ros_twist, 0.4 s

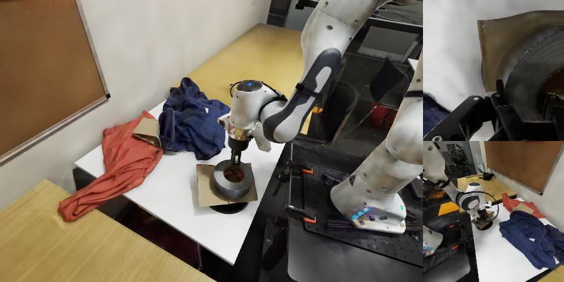R 424 -30 103, -3 1 -100, -18 98 1, 38. Camera 408 506 719, 15 -71 -69, -96 -28 8

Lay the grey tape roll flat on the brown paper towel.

twist: {linear: {x: 0.001, y: 0.001, z: 0.000}, angular: {x: 0.02, y: 0.00, z: 0.00}}
gripper: {position: 0.000}
